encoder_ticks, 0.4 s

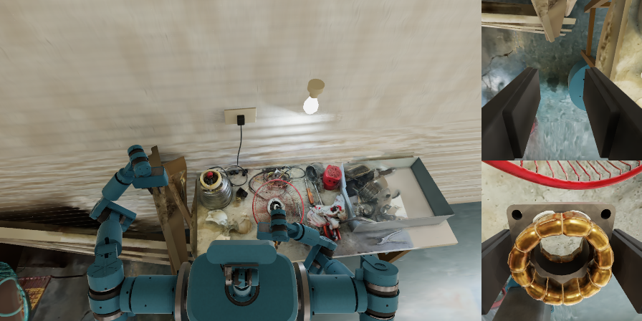R joints 133 -100 29 109 45 -130 -86, 290 -129 94, 0 1 -100, -9 -100 -1, 61. L joints -140 -68 129 -111 -60 130 -68, 470 394 248, 0 0 -100, 11 -99 -1, 29. Camera -155 -5 1405, 56 1 -83, 0 -100 -1
3560,913,2373,3292,2561,569,1071,61,450,1269,3515,780,1366,3528,1273,29

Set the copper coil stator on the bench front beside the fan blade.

3509,945,2306,3274,2498,650,1060,20,449,1266,3517,780,1368,3527,1272,29
